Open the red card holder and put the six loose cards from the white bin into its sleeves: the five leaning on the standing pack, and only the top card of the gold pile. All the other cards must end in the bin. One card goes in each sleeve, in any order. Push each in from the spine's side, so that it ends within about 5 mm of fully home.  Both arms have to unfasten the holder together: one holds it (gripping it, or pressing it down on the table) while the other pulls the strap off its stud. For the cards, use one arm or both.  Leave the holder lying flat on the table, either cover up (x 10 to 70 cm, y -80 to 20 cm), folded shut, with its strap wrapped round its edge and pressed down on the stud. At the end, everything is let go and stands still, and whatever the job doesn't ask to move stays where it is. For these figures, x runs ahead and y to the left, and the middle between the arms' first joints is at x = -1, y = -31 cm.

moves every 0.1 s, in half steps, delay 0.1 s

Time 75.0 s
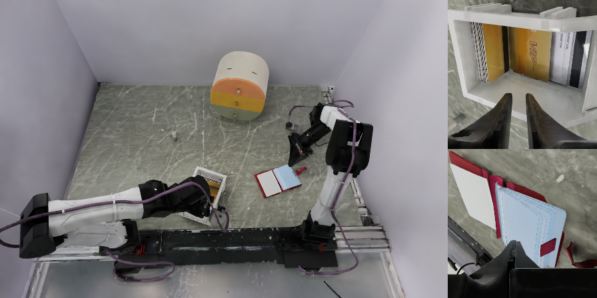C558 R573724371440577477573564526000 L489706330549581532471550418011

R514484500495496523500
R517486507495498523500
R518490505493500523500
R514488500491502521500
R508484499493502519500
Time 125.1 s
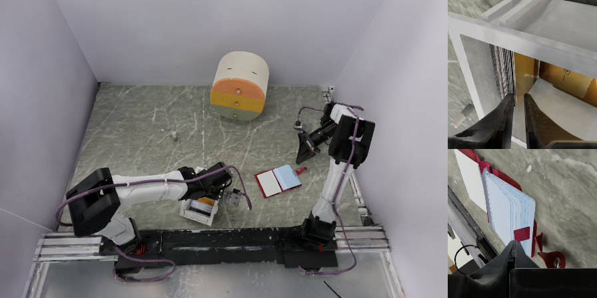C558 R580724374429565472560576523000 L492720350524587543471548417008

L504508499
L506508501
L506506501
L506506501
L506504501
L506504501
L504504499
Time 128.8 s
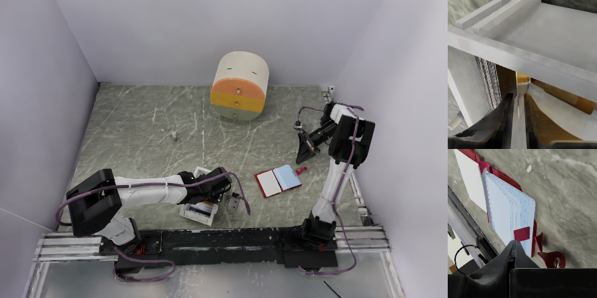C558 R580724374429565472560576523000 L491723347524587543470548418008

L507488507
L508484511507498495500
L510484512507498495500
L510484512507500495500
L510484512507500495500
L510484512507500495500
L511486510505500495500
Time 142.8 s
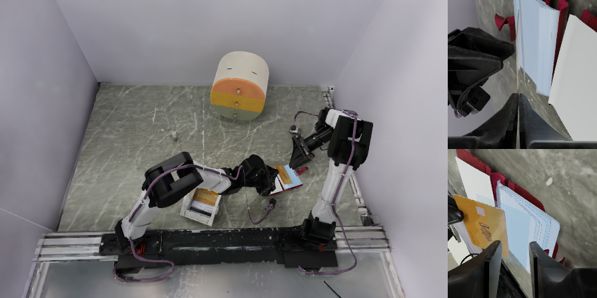C558 R574726370426562473558579521027 L562722361587546516456588484000

L520490505
L516490502
L512488502
L508488501
L506488501
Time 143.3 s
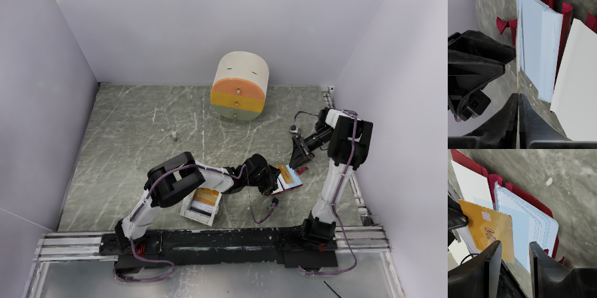C558 R574726370426562473558579522027 L563722361587547516455588484000

L506488501
L506488501
L506488501
L506490501
L506490501
L506490501
L504490501
L504492501
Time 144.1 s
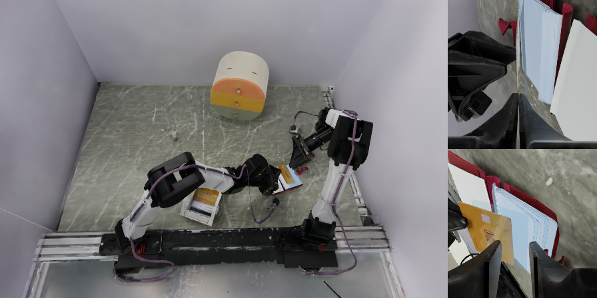C558 R574726370426562473558579522027 L564722361587546516456588484000

L502494502
hold
hold
hold
hold
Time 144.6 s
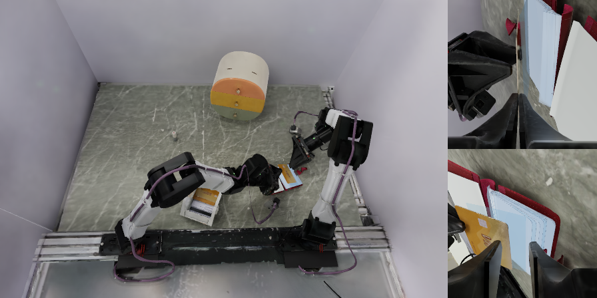C558 R574726370426562473558579522027 L564721361588545516457589485000

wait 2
R504498501
R508496501
R512496504
R515498506
R513500506
R511502508
R511506506
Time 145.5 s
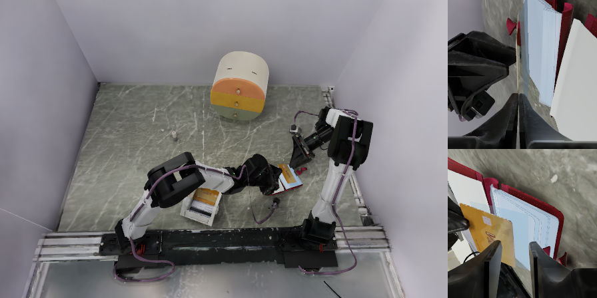C558 R574725370426561473558579521027 L564721361588545516457589485000

R511506506
R511506506
R511506506
R511506506
R510508503
R506508501
R502508498
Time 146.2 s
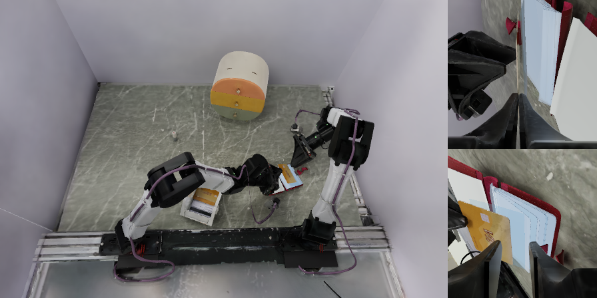C558 R575725371426562473558579522027 L564721361588545516457589485000

hold
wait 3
R506498501
R510496501
R512496500
R510490497 L500502498501500496500
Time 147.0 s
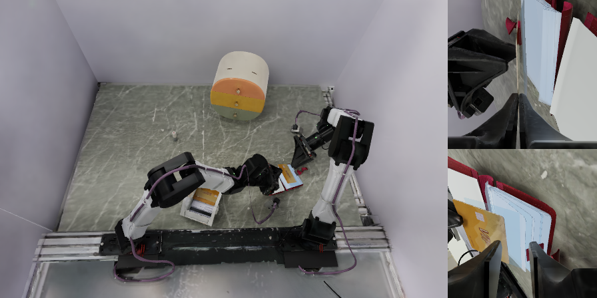C558 R576725371426562473558579522027 L564721361588545516457589485000

R507486493 L500500498503500492500
R505484493 L500500498503500490500
R503486494 L498506498503500490500
R503488496 L493514495503500490500
R502490498 L491518493502500488500
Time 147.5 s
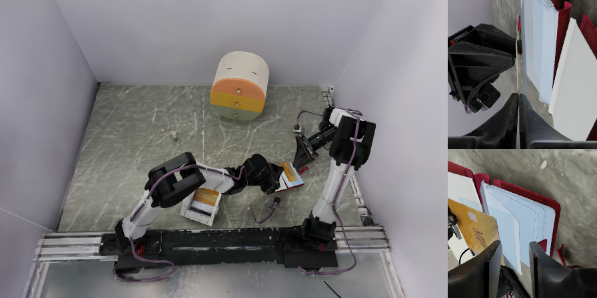C558 R577724370426561472558579521027 L566719362590539518462592487000

R500490500 L491516493504500486500
R500490500 L495510493504500486500
R500492500 L497506493504500484500
R500492500 L497502493502500488500
R502492502 L495504493499500492500
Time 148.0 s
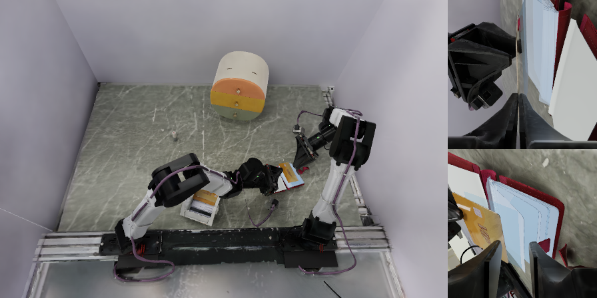C558 R577724370426561472557579521027 L565720362592533519468594490000

R502494502 L493506493
R502494502 L493510493
R500494502 L493512491
R500496502 L493512493
L497510493
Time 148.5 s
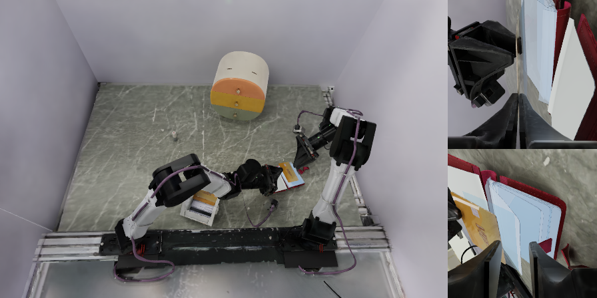C558 R577723370426561472558579521027 L565720362593530519471595490000

L499506496
L501504496
L500502498
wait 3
R498498488
R495494475
R494494475
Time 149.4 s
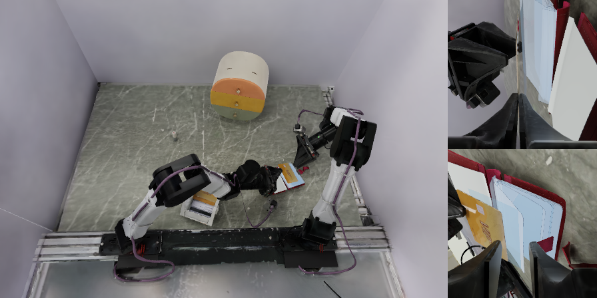C558 R577723369426561472558579521027 L565720361593530519471595490000

R489496478
R488502486
R484506486
R481508489
R479508493
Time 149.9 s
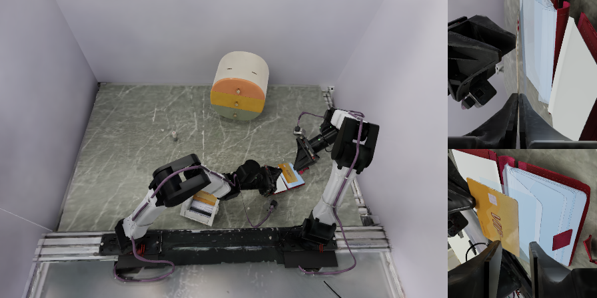C558 R576721365426561472558579521027 L565720361593530519471595490000

R477508495
R472506496
R476506497
R480504499
R486504500
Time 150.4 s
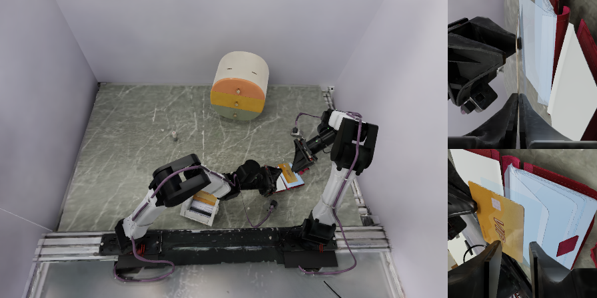C558 R574722364427563472558578523027 L565720361593530519471595490000

R486502502
R486502500
R486502500
R488502500
R490500503
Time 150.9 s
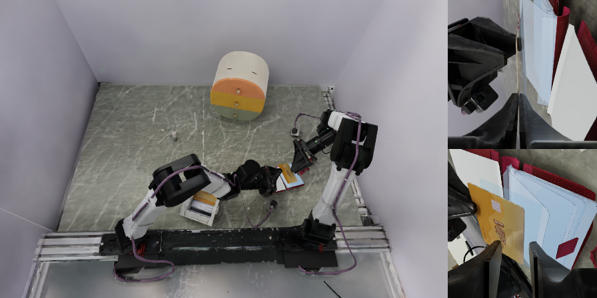C558 R573722364427563472559578522027 L565721361593531519471595489000

R492498503
R493496503
R496496501
R496496501
R496496501
R496496501
R498496502
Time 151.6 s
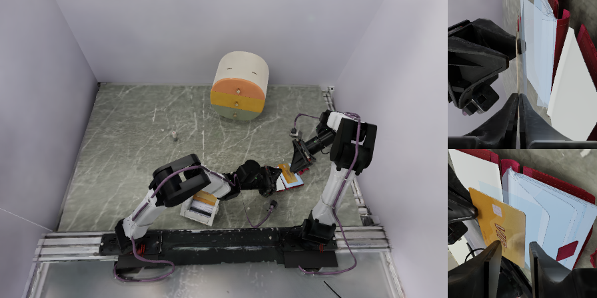C558 R573722364427562473559578522027 L565721361593531519471595489000

R498496500
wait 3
R496498499
R494498497
R492498497
R491498495
R493498495
R495498495
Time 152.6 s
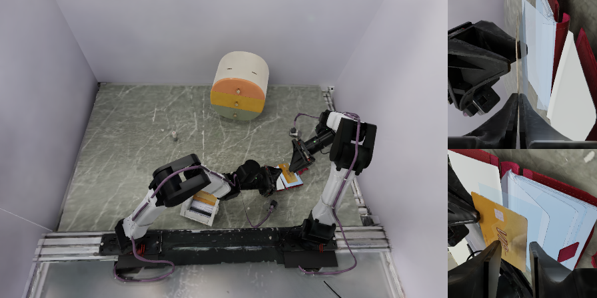C558 R572722364426562474558579522027 L565720361593530519471595490000

R499498496
R499498496
R499498496
R499498496
R499498496
R499498496
R501498496
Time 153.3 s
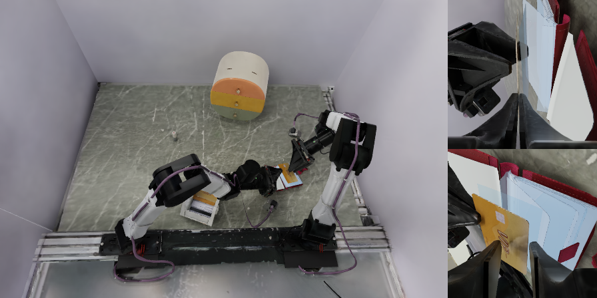C558 R571722364426562474558578522027 L565720361593530519471595490000

R501498496
R501498496
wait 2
L500502500500500502514
L502502500497500504507
L502500500497500506507
R506506501 L506490503
R508512503 L509482505499500506500
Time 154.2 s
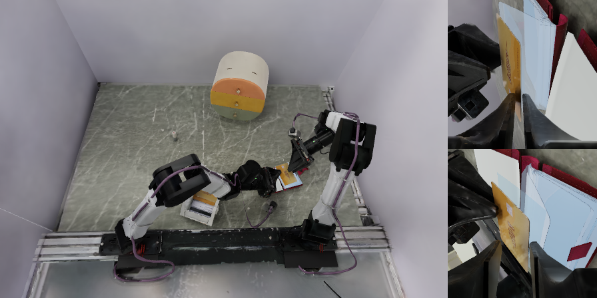C558 R570720363425560473557580520027 L564724361592535518467593488006

R508512503 L513480506496500512500
R508512503 L513480506495500518505
R506512503 L511478506495500520505
R504508501502500498493 L508480503495500521500
R504508501503498496493 L503480505495500523500
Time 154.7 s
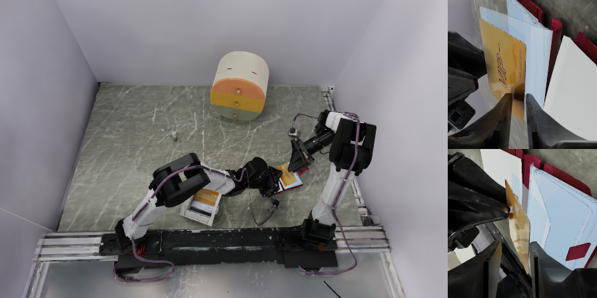C558 R570721363425561473557579521026 L565727361586548515455587482012

R504508501500500498495 L501480504497500524500
L501482504497500524500
L499488504497500524500
L499494504497500522500
L494494501500500514500
